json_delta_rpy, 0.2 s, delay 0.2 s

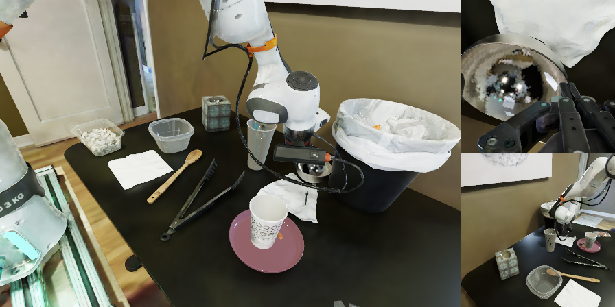R 713 -136 58, 42 9 -90, -50 86 -14, 4. Camera 90 -447 501, 58 60 -55, 74 -67 6

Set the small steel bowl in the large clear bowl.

{"arm": {"position": {"x": -48.6, "y": 8.9, "z": 15.4}, "rotation": {"roll": 0.2, "pitch": 0.5, "yaw": 6.5}, "grip": 0.00}}
